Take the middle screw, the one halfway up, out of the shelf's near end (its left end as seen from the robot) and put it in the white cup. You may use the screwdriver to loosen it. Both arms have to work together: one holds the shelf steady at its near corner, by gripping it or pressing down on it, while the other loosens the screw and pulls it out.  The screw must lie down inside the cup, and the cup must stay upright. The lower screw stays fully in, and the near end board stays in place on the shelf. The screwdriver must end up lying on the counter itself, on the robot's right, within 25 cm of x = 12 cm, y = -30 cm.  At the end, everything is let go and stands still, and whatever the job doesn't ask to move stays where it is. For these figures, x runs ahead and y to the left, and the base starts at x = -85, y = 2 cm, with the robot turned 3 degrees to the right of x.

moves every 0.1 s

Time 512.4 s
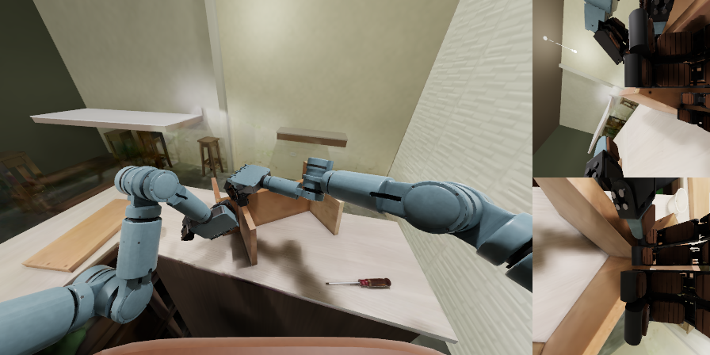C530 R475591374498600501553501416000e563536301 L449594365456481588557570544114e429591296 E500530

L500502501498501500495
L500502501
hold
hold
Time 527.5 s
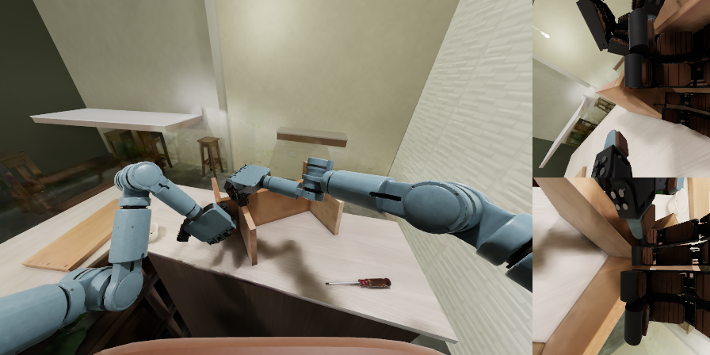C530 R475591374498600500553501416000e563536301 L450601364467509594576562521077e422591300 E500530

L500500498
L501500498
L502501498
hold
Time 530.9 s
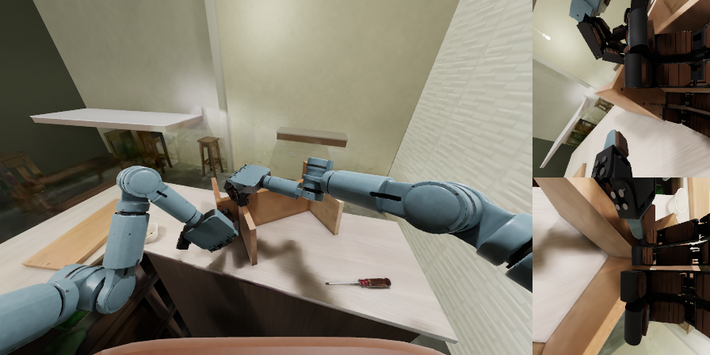C530 R475591374498600500553501416000e563536301 L452601358467508594575562521078e417592300 E500530

hold
hold
hold
hold
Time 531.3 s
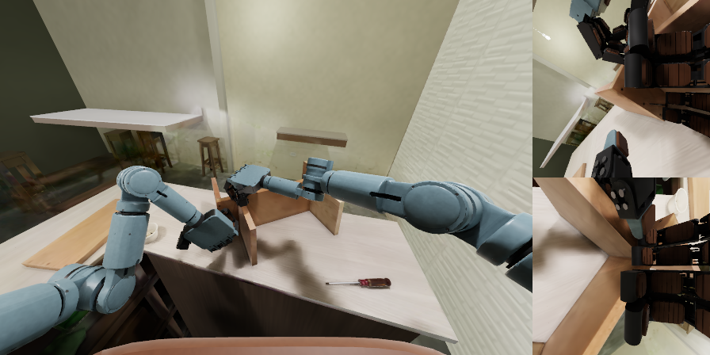C530 R475591374498600500553501416000e563536301 L452601358467509594575562521078e417592300 E500530

hold
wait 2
L498500499499497498500
L497500498498494497500
L495499498497494496500
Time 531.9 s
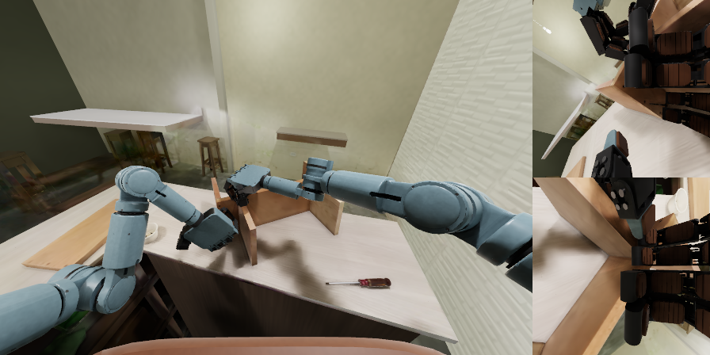C530 R475591374498600500553501416000e563536301 L451601358462512592576561524078e417592300 E500530

L492499498497493495500
L489498498497492495500
L488497497496493495500e489499503
L492498499498496497500e487498504
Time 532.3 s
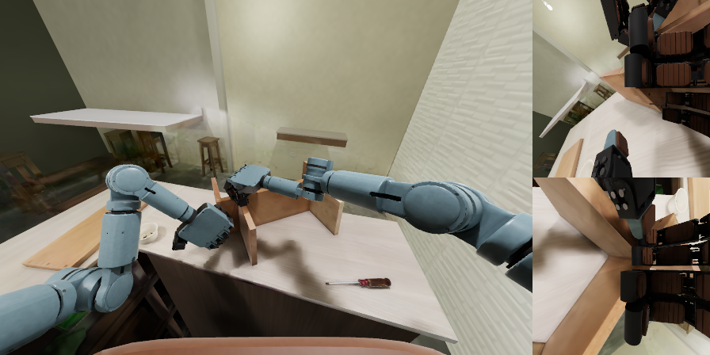C530 R475591374498600500553501416000e563536301 L447600356453520586578556529078e415593300 E500530

L490498500499496498500
L487497498497493496500
L488497498497494496500
L488498498497495496500
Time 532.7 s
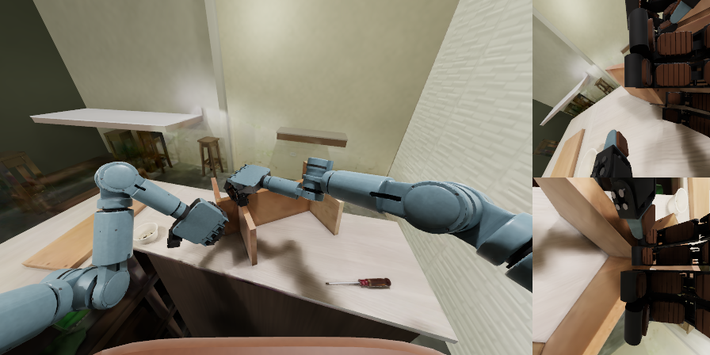C530 R475591374498600500553501416000e563536301 L442599356447526581578553534078e412592301 E500530

L487498498497494496500e487499502
L487497499498493496500e484499503
L489498500499495498500
L490499499498496497500
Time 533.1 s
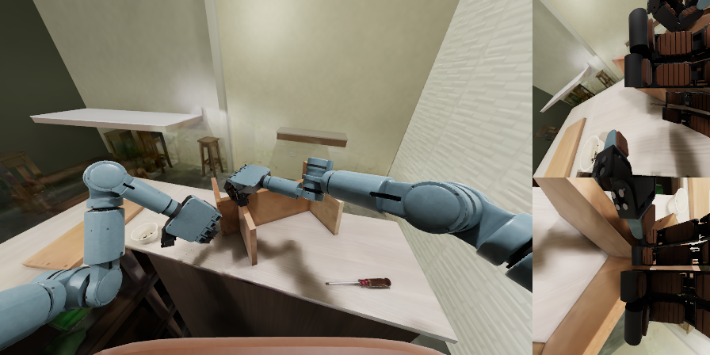C530 R475591374498600500553501416000e563536301 L437598355442532575577550539078e408592301 E500530

L488498499497495496500
L487498499497494496500
L488498499498495497500e485499501
L488498499498495497500e482499501
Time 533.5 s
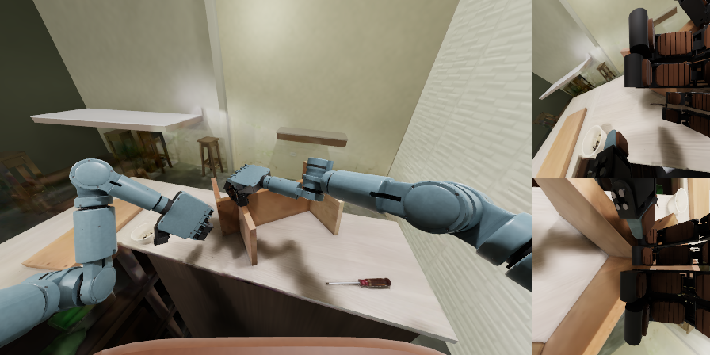C530 R475591374498600500553501416000e563536301 L432597354438538569577547543078e404592302 E500530

L485499499497494497500
L486499499497494497500
L487499500498495496500
L487499500498495496500e484500499
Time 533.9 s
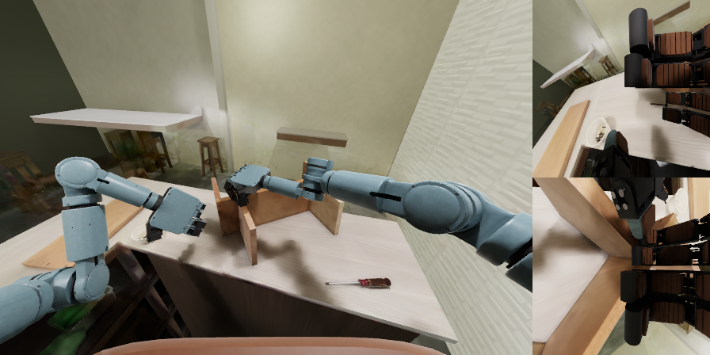C530 R475591374498600500553501416000e563536301 L426596354435544562576544548078e400591302 E500530

L486500499497494496500e482499499
L485500500498494497500
L486499500498494497500
L492499500498497498500
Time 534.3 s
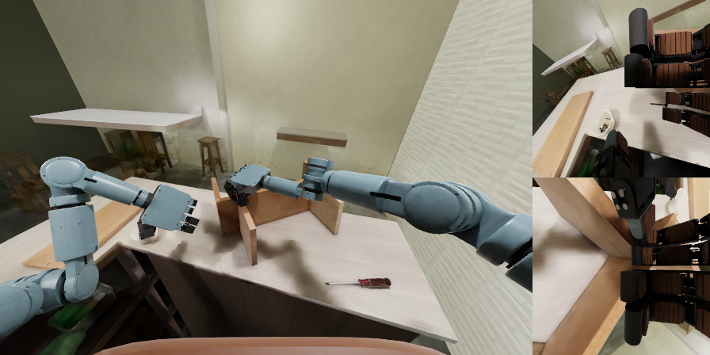C530 R475591374498600500553501416000e563536301 L420596354432550554573542553078e394591302 E500530

L492500500498497498500
L487500500498495496500e484500498
L486500500498494496500e481500497
L485501500497494497500
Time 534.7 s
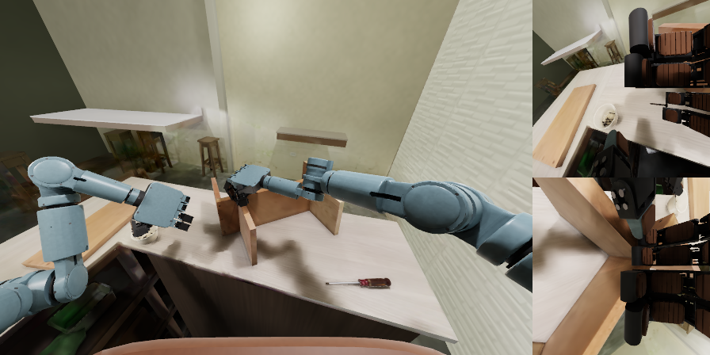C530 R474591374498600500553501416000e563536301 L415596354431555547571541557078e390591301 E500530

L490501500498496498500
L491500501498496498500
L488501501498495497500
L486501500498495496500e486500496
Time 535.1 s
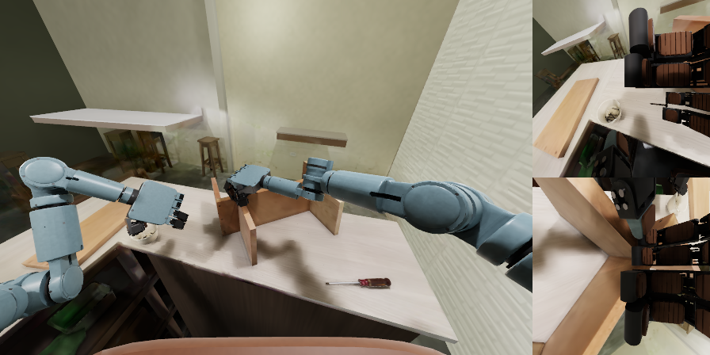C530 R474591374498600500554501416000e563536301 L410596354431560540569539560078e387591301 E500530

L486501500497495496500e485499496
L490501501498496498500
L491501501498496498500
L488502501498495497500
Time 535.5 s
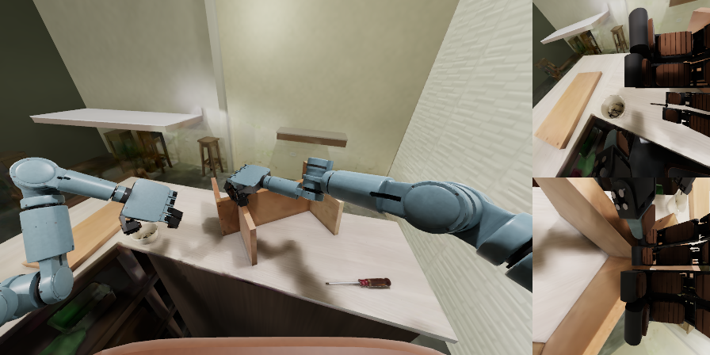C530 R474591374498600500554501416000e563536301 L406596354431564533567539564078e383590300 E500530

L486502501498494496500
L486502501497494496500
L491501501498496498500
L491501501498496498500
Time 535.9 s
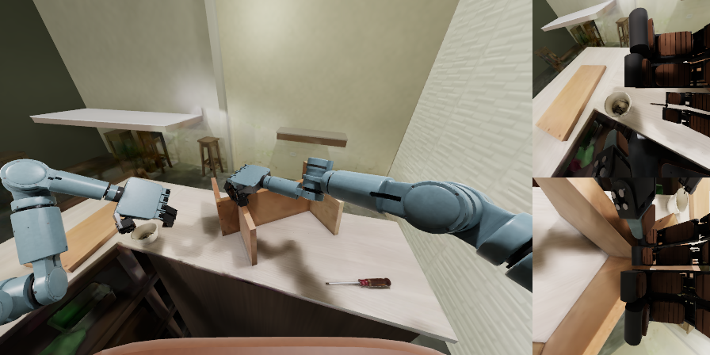C530 R474591374498600500554501416000e563536301 L401597355432569526564538567078e381590299 E500530

L488502501498495496500
L487503501497494496500
L487503501497494496500
L492501501499497498500e492500497
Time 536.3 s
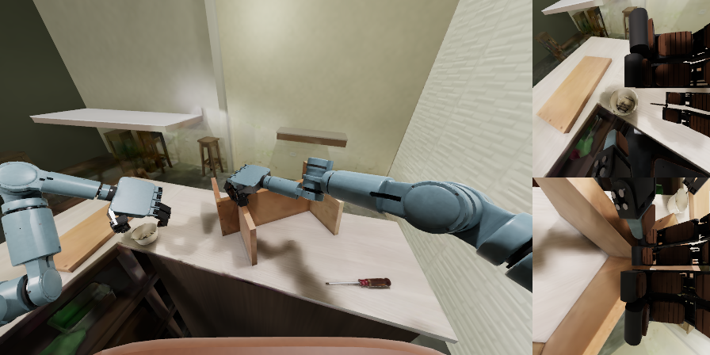C530 R474591374498600500554501416000e563536301 L395598355434573518560536571078e378590298 E500530

L493502501498497498500e492499497
L488503502497495497500
L486503502498494496500
L489503502498495497500
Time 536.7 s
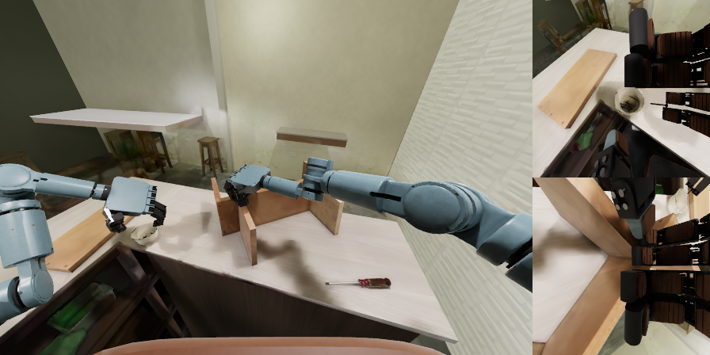C530 R474591374498600500554501416000e563536301 L391599356437577511557536574078e375590297 E500530

L489503502497495497500
L488503502497494496500
L489503502498494496500
L490503502498495497500
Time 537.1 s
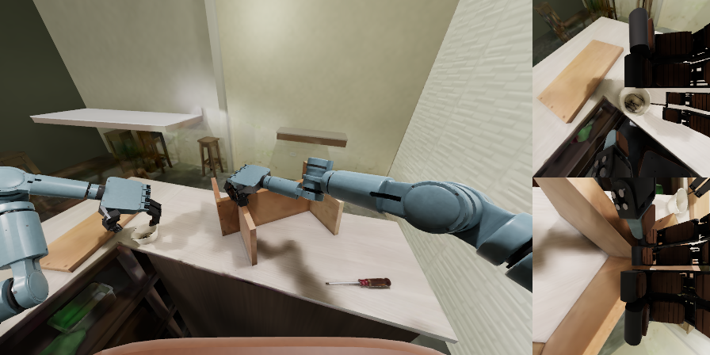C530 R474591374498600500554501416000e563536301 L386600357441580503552536577078e373590296 E500530

L491503501498496497500
L492502501498496497500
L493502502498496498500
L494502502498497498500
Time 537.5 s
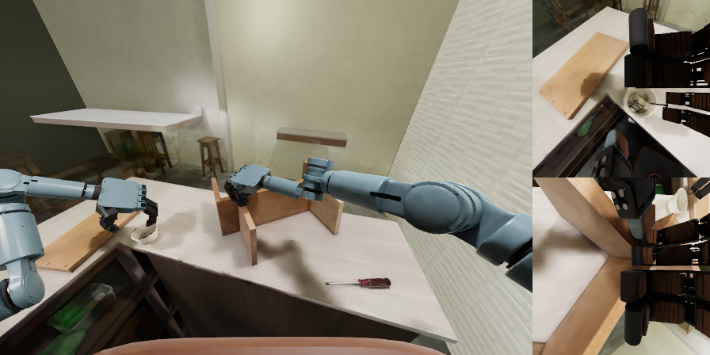C530 R474591374498600500554501416000e563536301 L383602357444583496549537579078e372589296 E500530

L494502501498497498500
L496502500
L497501501500498499500
L496501501499497498500
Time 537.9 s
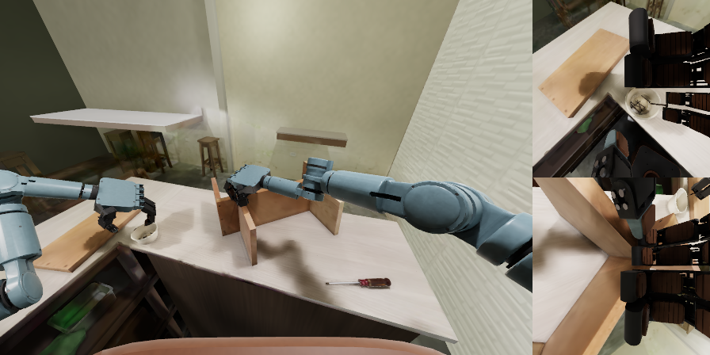C530 R474591374498600500554501416000e563536301 L381602358446584493547537580078e371589296 E500530

L496502501498497498500
L496502501499498498500
L497501500499498499500
L497501500499498499500
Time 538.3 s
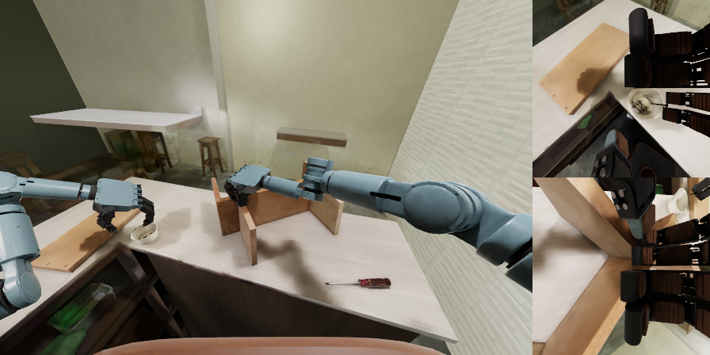C530 R474591374498600500554501416000e563536301 L379602358448585489545537581078e371589296 E500530

L497501501500498499500
L498501501499498499500
L498501500
L498501501499498499500
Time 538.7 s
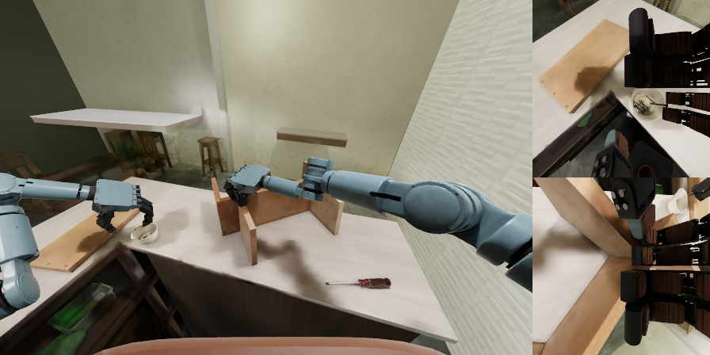C530 R474591374498600500554501416000e563536301 L378603358450586487543538582078e370589295 E500530

L498501501499498498500
L498501500500498498500
L498501500499498499500
L498501501499498499500
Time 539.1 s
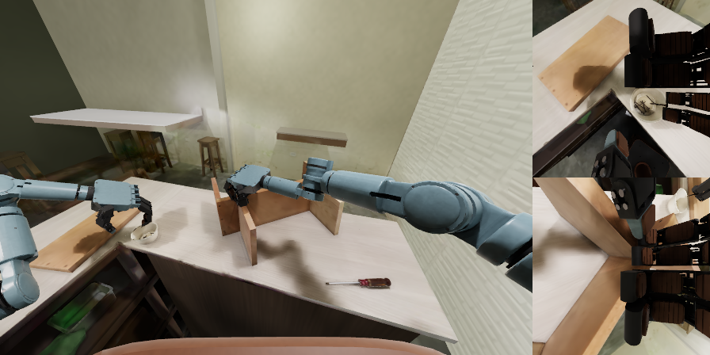C530 R474591374498600500554501416000e563536301 L377603359453587484541538583078e370589295 E500530

L498500501
L498501500499499499500
L498501500498496497500
L498501500497494496500
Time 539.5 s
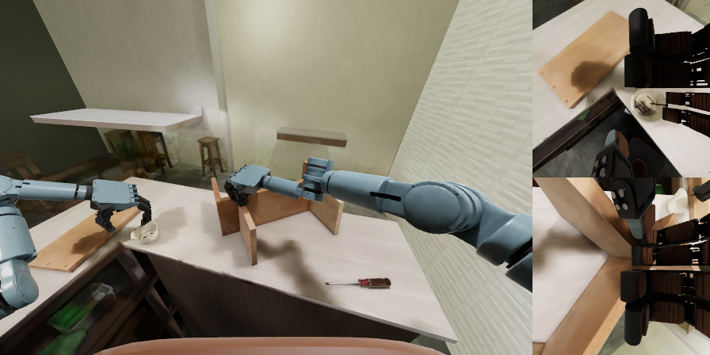C530 R474591374498600500554501416000e563536301 L376603359456588480539538584078e370589295 E500530

L499501500498497498500
hold
hold
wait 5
L500506501
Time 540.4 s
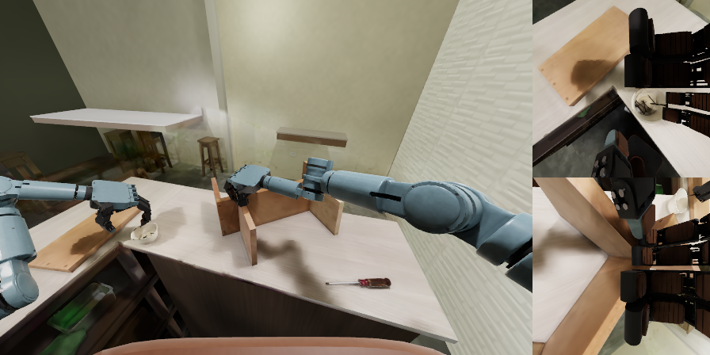C530 R474591374498600500554501416000e563536301 L376604359458588478537539584078e370589295 E500530

L499512501
L499514501
L500511501
L501510501
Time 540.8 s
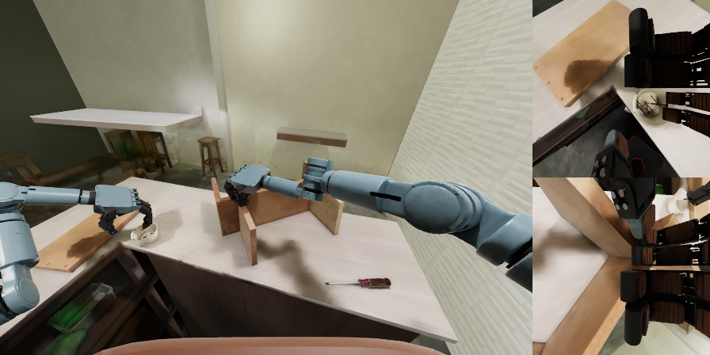C530 R474591374498600500554501416000e563536301 L375609360458588478537539584078e370592294 E500530

L500511501
L500512501
L500511501
L500507500
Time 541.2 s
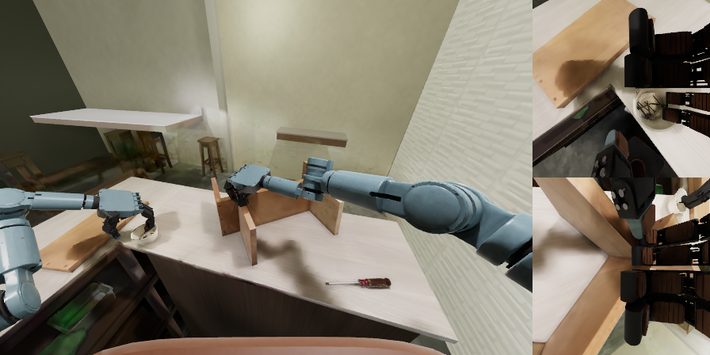C530 R474591374498600500554501416000e563536301 L375613360458588478537539584078e371594293 E500530

L500506500
L500507501
L500507501
L500507501
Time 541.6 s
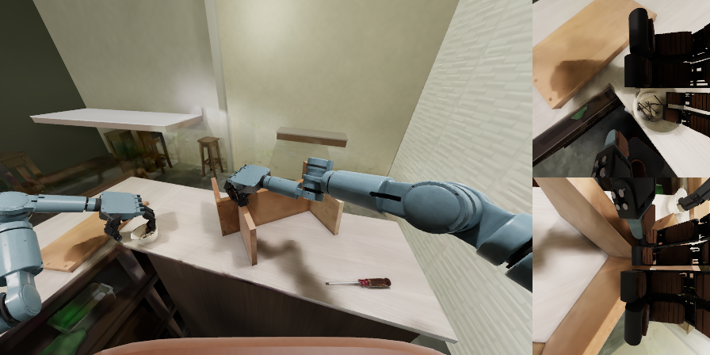C530 R474591374498600500554501416000e563536301 L375616360458588478537539584078e371595292 E500530

L500504500
L500504500
L500505500
L501503500
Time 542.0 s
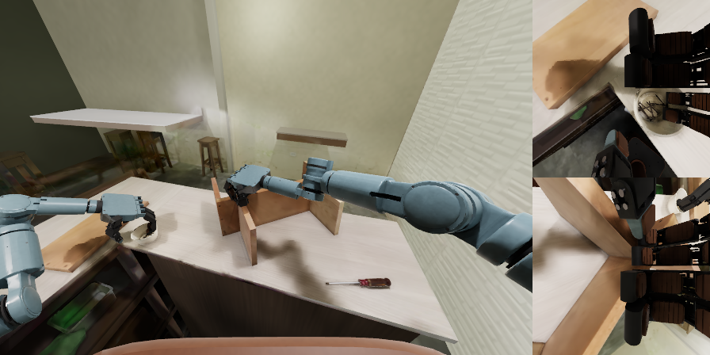C530 R474591374498600500554501416000e563536301 L375618360458588478537539584078e371596292 E500530

L499500499
L498499498
L498499498500500500507
L498499498500500500507
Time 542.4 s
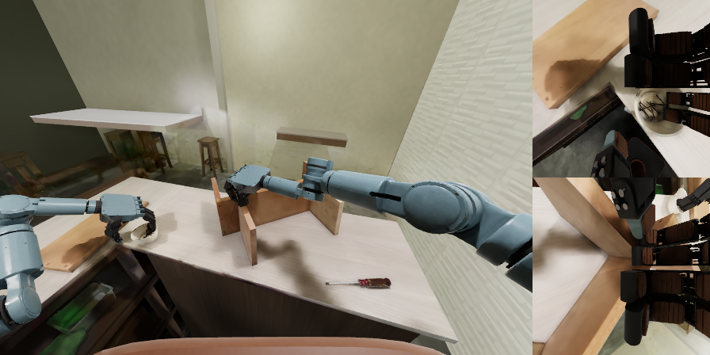C530 R474591374498600500554501416000e563536301 L375618360458588478537539584081e371596292 E500530

L497499498
L498499499
L499499499500500500508
L499499499500500500508
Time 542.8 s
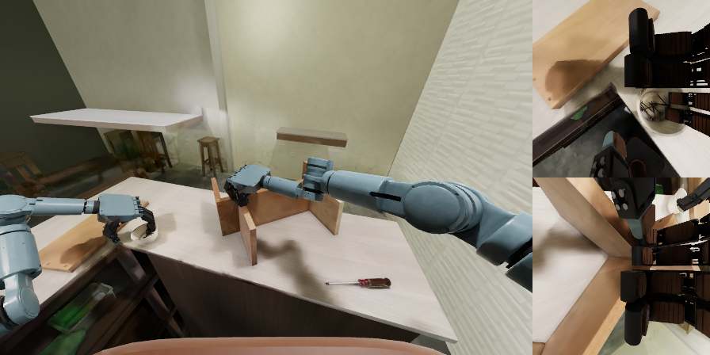C530 R474591374498600500554501416000e563536301 L374617359458588478537539584087e370596291 E500530

L498499499
L498500499
L498500499
L499499499
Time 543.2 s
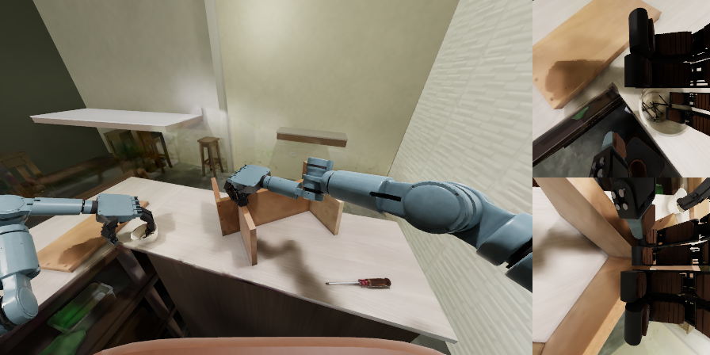C530 R474591374498600500554501416000e563536301 L373617359458588478537539584088e370596291 E500530

L499499499500500500511
L498500498500500500511
L498500498500500500505
L498499499
